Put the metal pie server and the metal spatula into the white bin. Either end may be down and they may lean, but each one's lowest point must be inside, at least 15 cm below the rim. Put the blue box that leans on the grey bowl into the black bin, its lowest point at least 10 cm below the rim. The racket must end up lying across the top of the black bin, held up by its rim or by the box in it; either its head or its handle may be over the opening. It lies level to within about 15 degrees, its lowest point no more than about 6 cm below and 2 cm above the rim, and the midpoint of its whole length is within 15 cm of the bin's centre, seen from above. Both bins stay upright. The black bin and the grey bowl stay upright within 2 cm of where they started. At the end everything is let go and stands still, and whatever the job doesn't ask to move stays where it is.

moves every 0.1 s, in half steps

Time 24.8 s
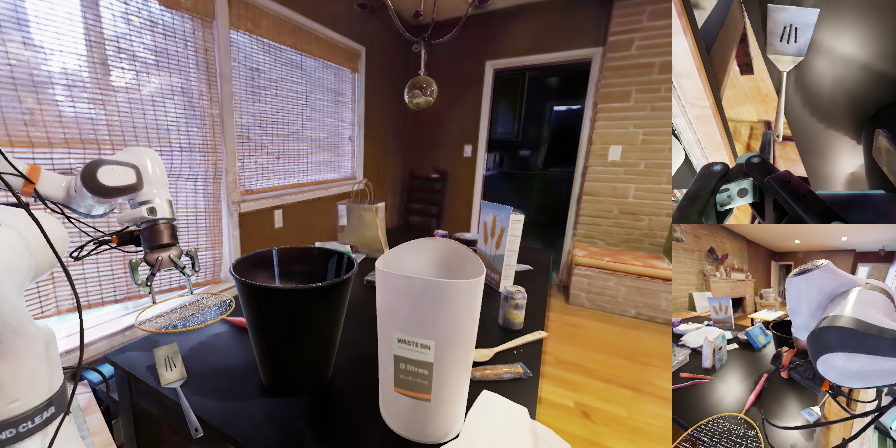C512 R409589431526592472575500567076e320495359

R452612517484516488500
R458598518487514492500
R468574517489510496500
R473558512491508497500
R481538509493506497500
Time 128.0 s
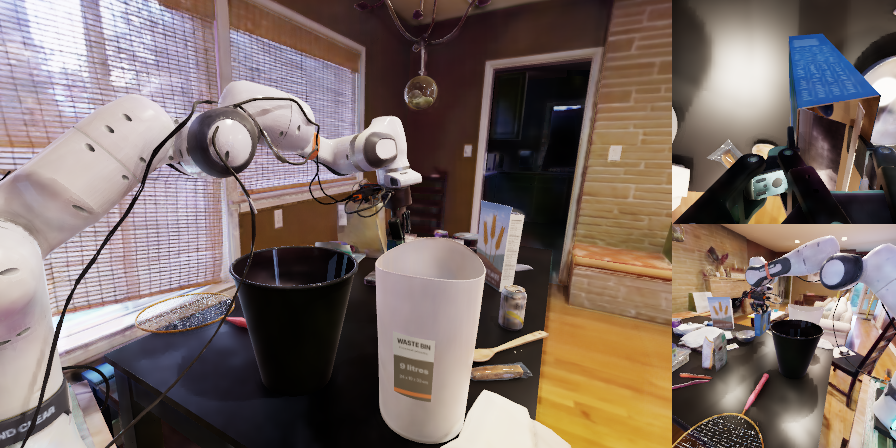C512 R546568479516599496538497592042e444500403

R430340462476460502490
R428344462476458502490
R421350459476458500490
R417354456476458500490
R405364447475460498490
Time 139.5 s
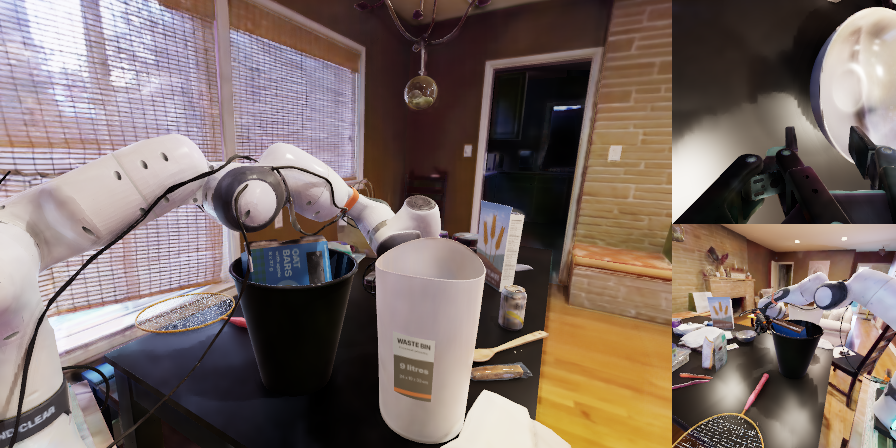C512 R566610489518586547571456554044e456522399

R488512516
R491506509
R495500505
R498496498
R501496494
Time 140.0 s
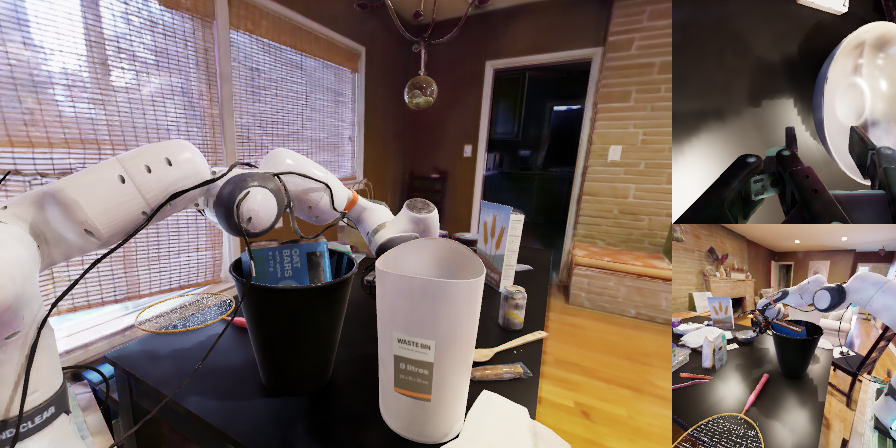C512 R565611491517586548571456555044e456524400

R501498492
R501502492
R499502494
hold
hold
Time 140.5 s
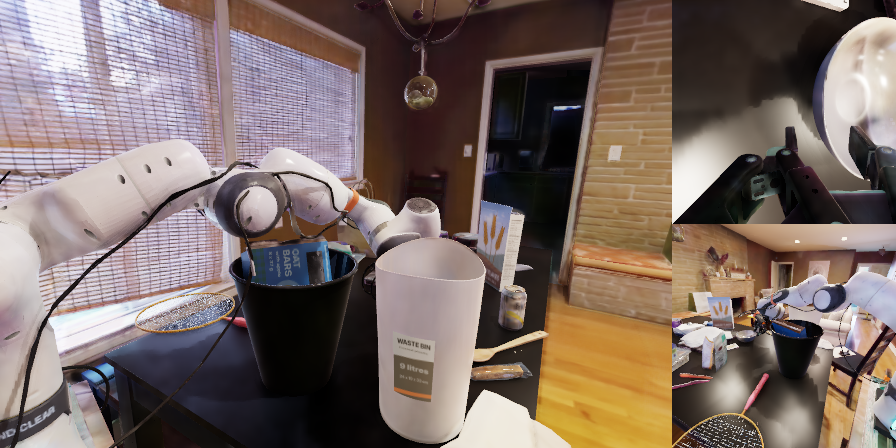C512 R565611490517587547571456555044e456524400

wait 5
R501512504501500496500
R503524510505500493500
R508536515508502489500
R515544520510502484500
R516544524510502484500
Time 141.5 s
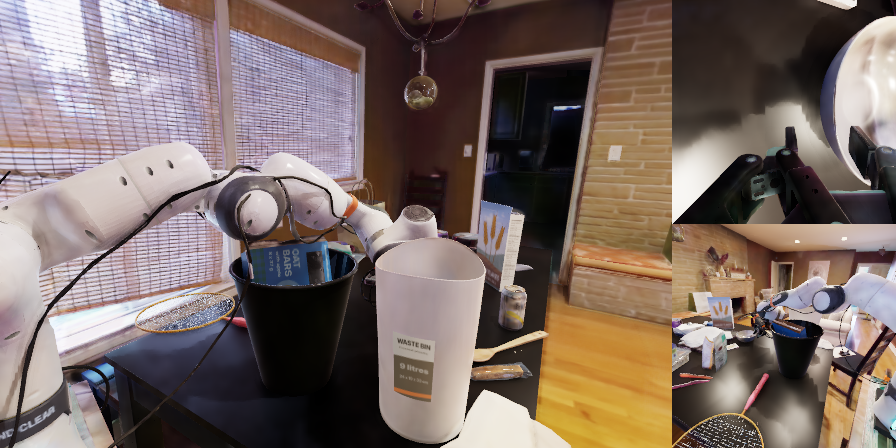C512 R565616491519585548569454555044e456526400

R518542526510502486500
R518530528509502491500
R522520527509502491500
R517516522507502495500
R510520513504502497500
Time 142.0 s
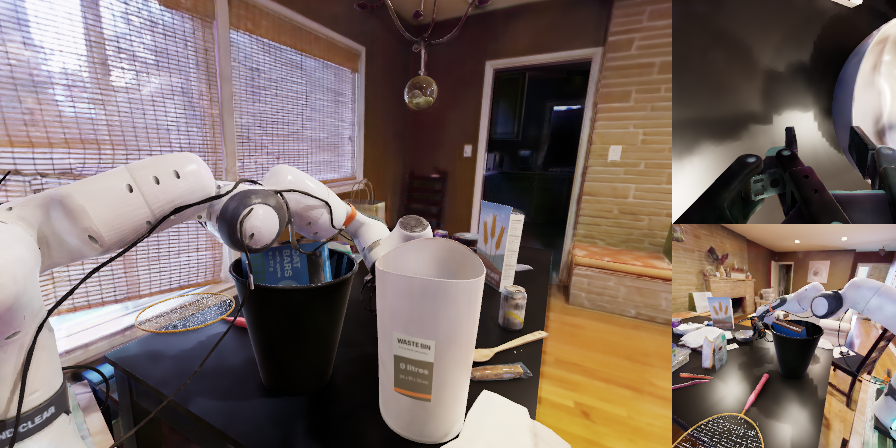C512 R566620493521584550568450554044e456531401

R505522507
R500522502502502502500
R498520498500502502500
R495518495499502504500
R492518489
R490516485497502507500
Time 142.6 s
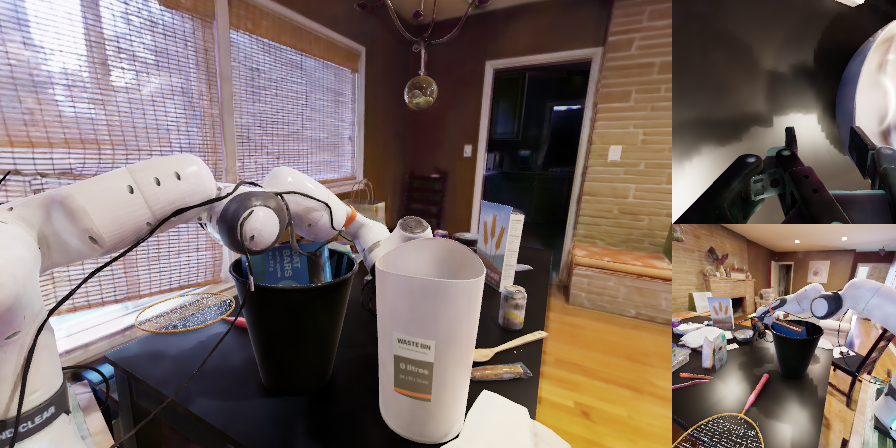C512 R566620493521584550568451554044e456531401

R487516482497502509500
R485512480495502509500
R487502480497502509500
R489494479497502507500
R491490483497502507500
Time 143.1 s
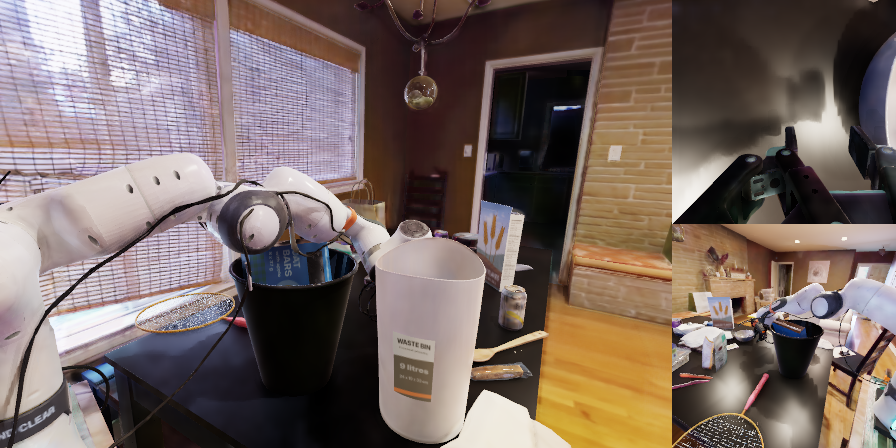C512 R564624491519585548569453555044e456531401

R494488487
R494490489
R497492490
R497492492
R497492492
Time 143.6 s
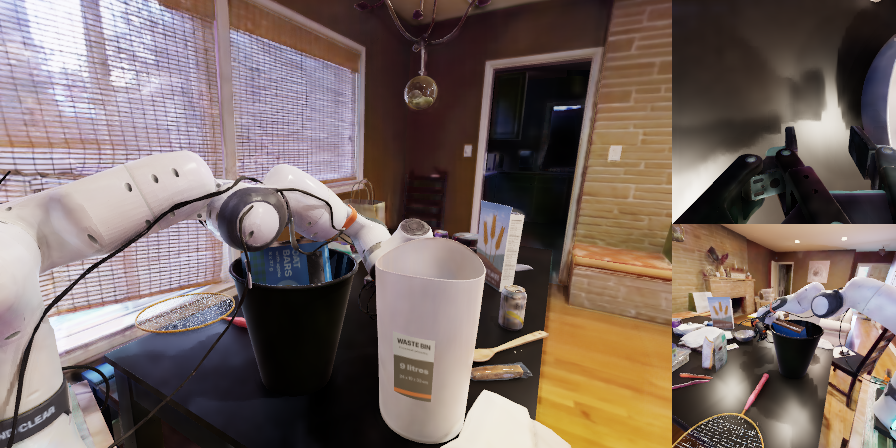C512 R564623490518586548569455556044e456530401

R497492492
R497494494
R497496496
hold
hold
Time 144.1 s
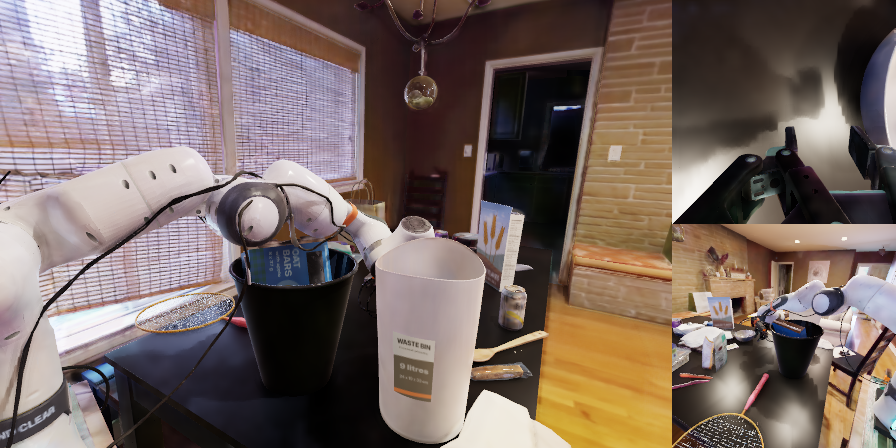C512 R563622489517587547571456555044e456528400

R498502502
R501502504
hold
hold
R504500501
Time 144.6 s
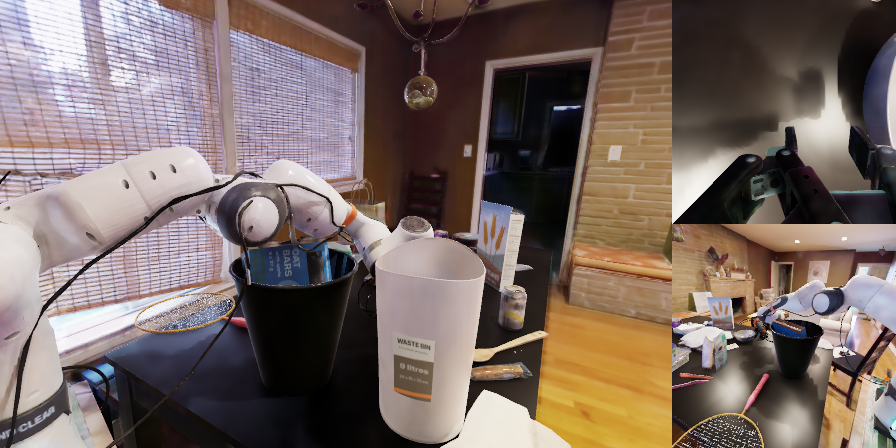C512 R563622489517587547571456556044e457528400

R504500501
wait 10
R502504502
R498488502
R496472503502500502500
R495458507504502501500
R493446507505502503500
R498452514509502503500
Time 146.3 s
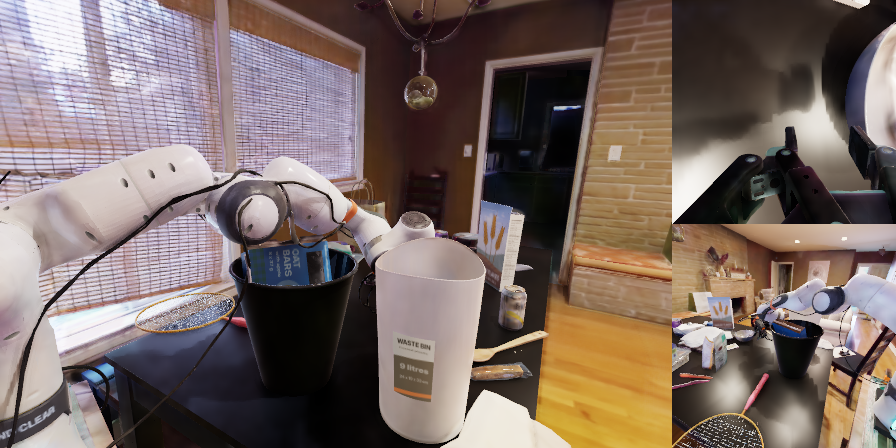C512 R564617491518585549570454554044e457527400

R503464518510504502500
R507480523513504504500
R514490526514504502500
R516498528514504502500
R516506528514504500500
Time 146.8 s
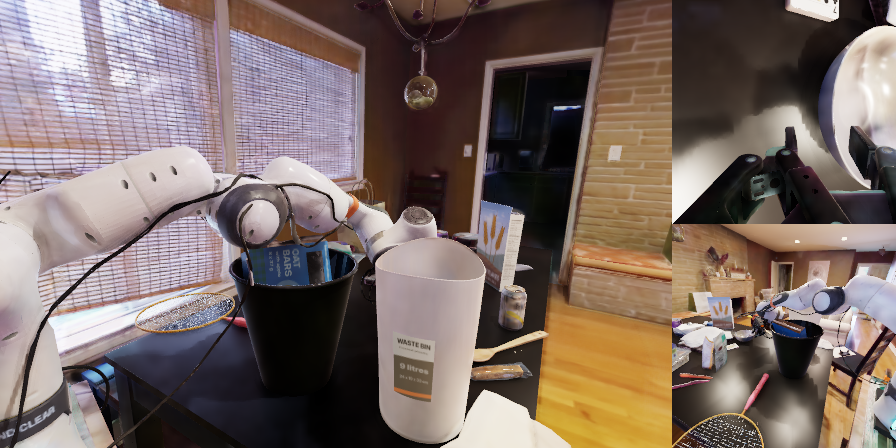C512 R566614495519583553571451551044e457528400

R514512526514504500500
R514514524514502498500
R513512520512502498500
R513510518512502496500
R510506515510502497500
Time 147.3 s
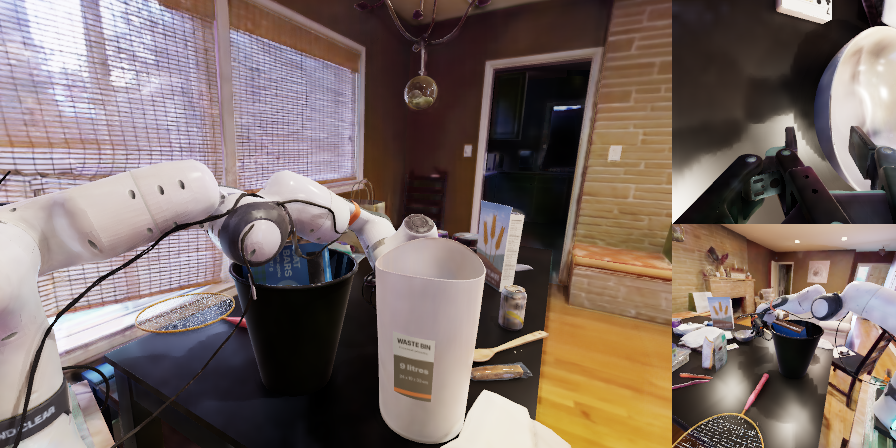C512 R567616497520580556571449548044e457535400

R508502513510500497500
R508498511508500497500
R505496509508500497500
R505496507506500497500
R503498508506500497500
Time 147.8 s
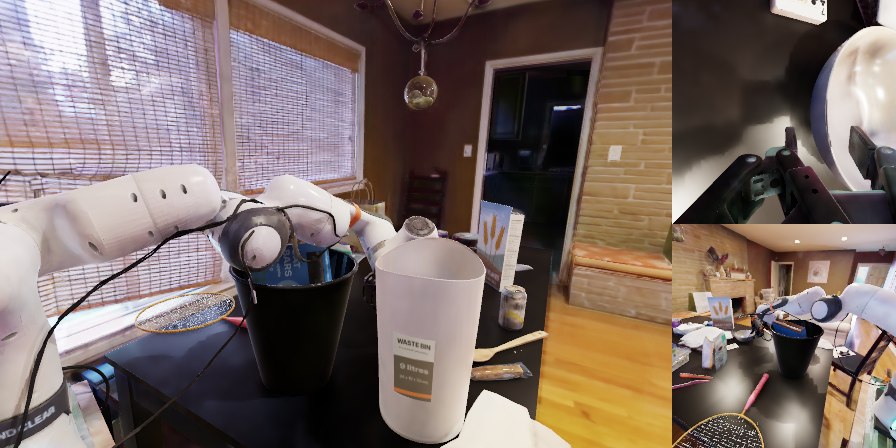C512 R568616498520579558571448547044e457536400

R503500506
R501500506
R499500504
hold
hold
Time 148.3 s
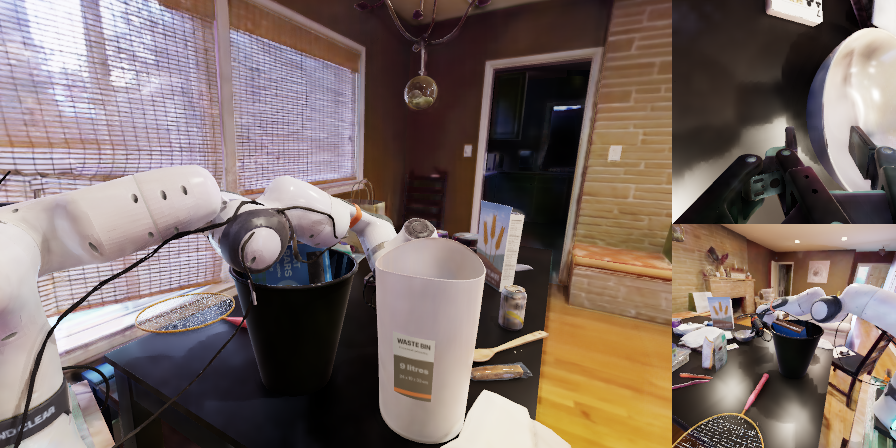C512 R568616499521578559571446546044e457537400

hold
hold
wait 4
R502506498
R502510498500500498500
R502514498
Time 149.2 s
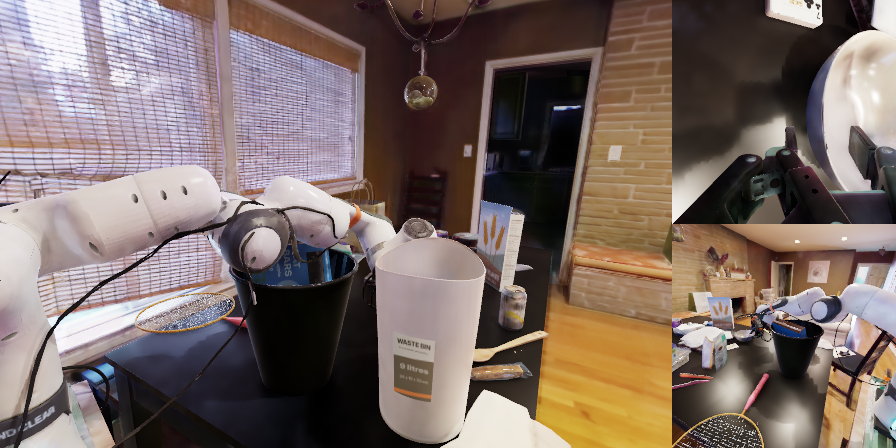C512 R568616499521578559570446546044e457537400

R502518498502500498500
R500520500
R500520500504500497500
R500518502
R500518502503500495500
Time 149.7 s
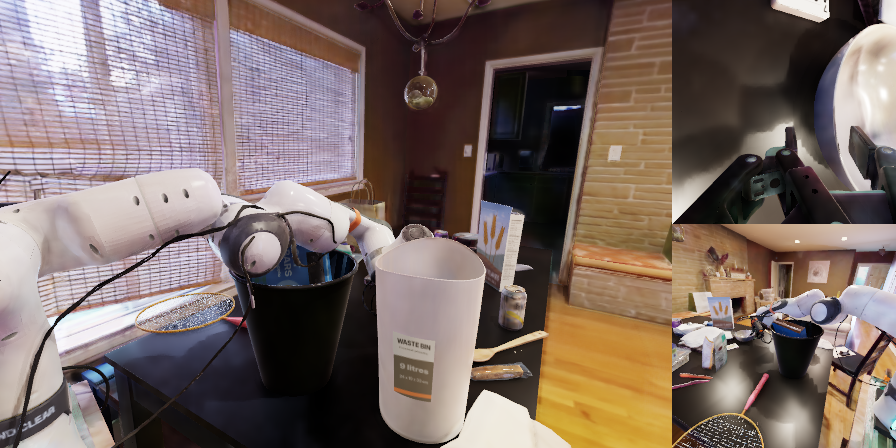C512 R568619499523577560570444545044e457539400

R500516502
R500514502
R498510500
R500506502
hold
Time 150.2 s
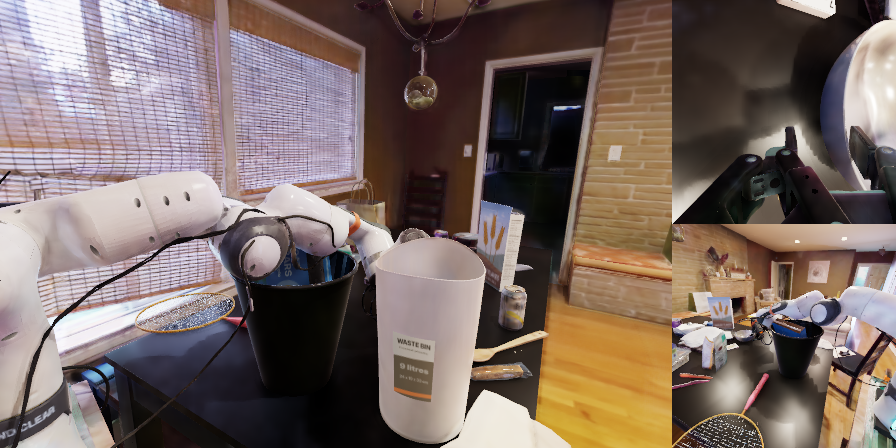C512 R568621499524577560569443545044e457540400

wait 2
R498502498
R495504495499498504500
R492504489497500505500
R489504483495500507500
R487502480493500509500
R484502476492500511500
R482502472490500514500
R479502467488502514500
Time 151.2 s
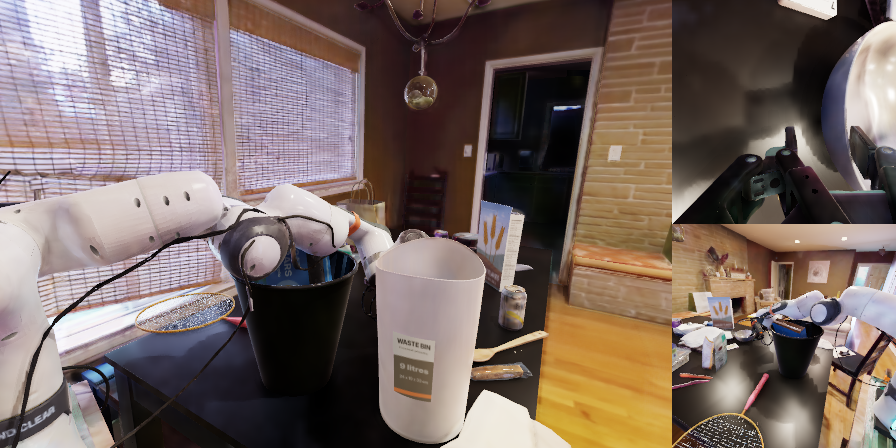C512 R568622499524577560569444545044e457540400

R477502465486502516500
R474500463486502516500
R472500462485502518500
R472500462485502518500
R472502460485502518500
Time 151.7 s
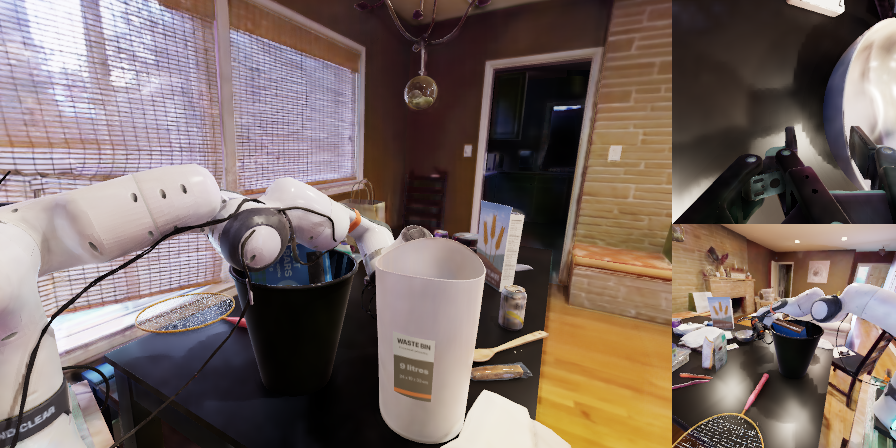C512 R567621496521579558572448546044e457536400

R472502460484502517500
R470504462484502517500
R470504462484502517500
R473504466484500515500
R477504467486500512500
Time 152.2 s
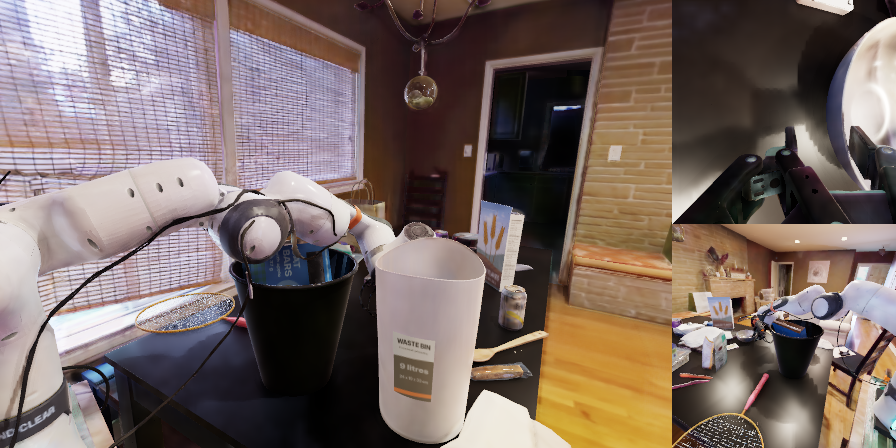C512 R565621494518581556574452547044e457533400

R479504471487500510500
R480504473487502510500
R480504473487502510500
R482504472487502510500
R482502476489500508500
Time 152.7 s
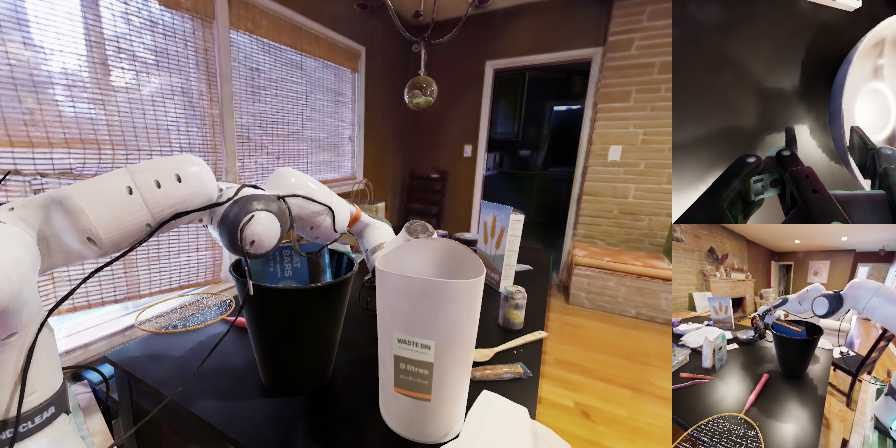C512 R564621493516583553575454548044e457532400

R487502484493500505500
R491504491
R493506497
R496506501
R501504504
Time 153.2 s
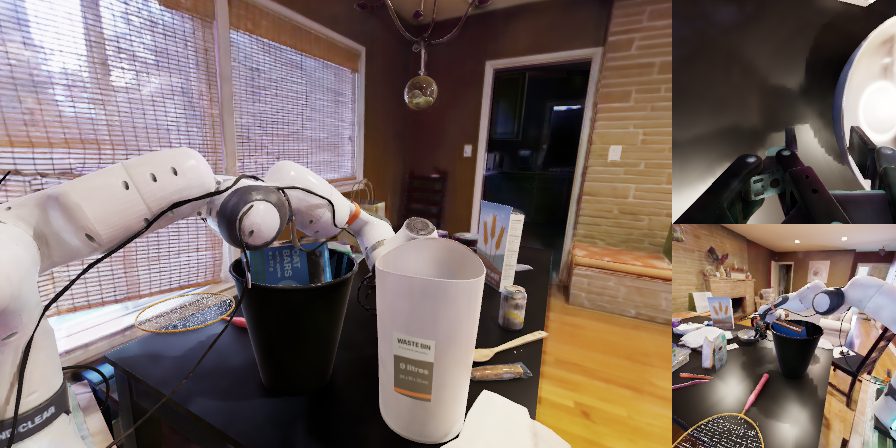C512 R562622490514585550576458550044e457528399

R503502506
R505500505
R505500505
R505498505
R505498505
R505498505
R505500503
R505500503
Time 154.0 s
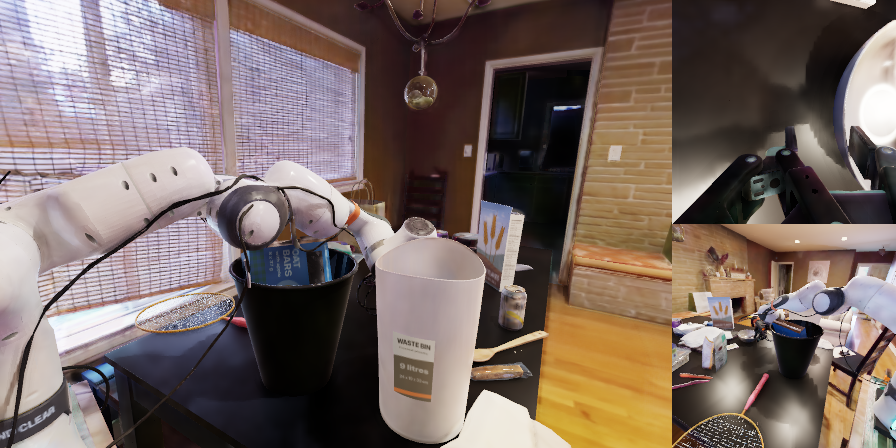C512 R562622491514585550576458550044e457528399

R504500501
R504502501
R504502501
R504502501
R504504501
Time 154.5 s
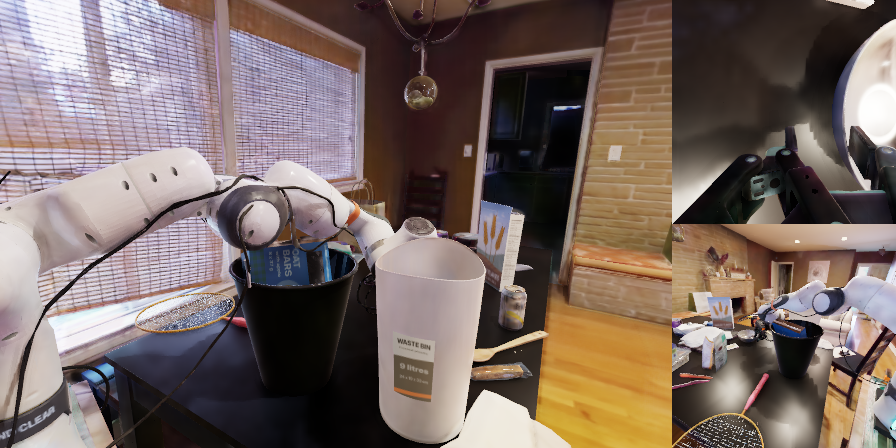C512 R562621491514585551576458550044e457528399

R507498505
R509494509
R510488511
R508484511
R503470508
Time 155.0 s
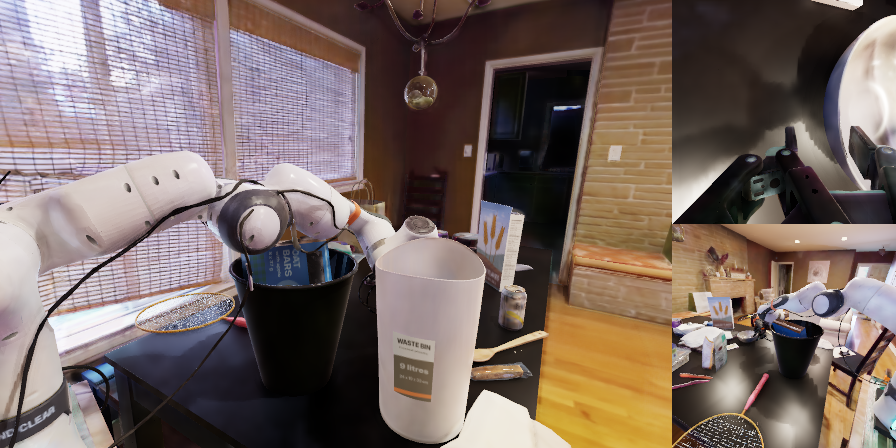C512 R564620492515584551575456549044e457530400

R501454504
R498436500497500505500
R491426495493500505500
R478402487485498508500
R465384481477496509500
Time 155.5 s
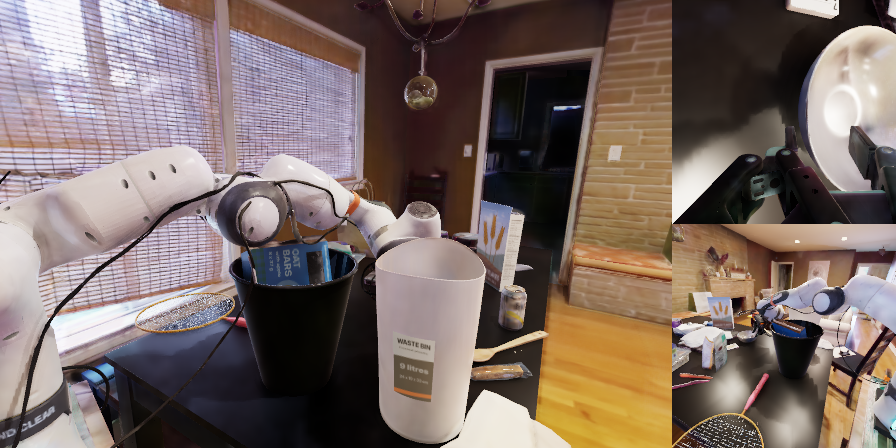C512 R565612493516585550575457550044e457527400

R442366474469496511500
R421354469463496512500
R394358467461494512500
R373366464459492512500
R351390466461492510500
